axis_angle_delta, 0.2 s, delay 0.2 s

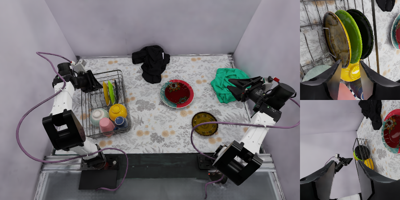R 284 -335 308, 88 45 -17, -13 -13 -98, 42. L 367 321 183, 60 -41 -68, 1 -86 52, 32. Camera -181 17 960, 51 2 -86, 0 -100 -3

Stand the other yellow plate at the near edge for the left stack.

right position: 0.0 0.0 0.0; rotation: -0.73 -0.68 0.05 0.1; gripper: 4.2
left position: -0.3 -0.3 -0.2; rotation: -0.50 0.69 -0.53 1.0; gripper: 3.1
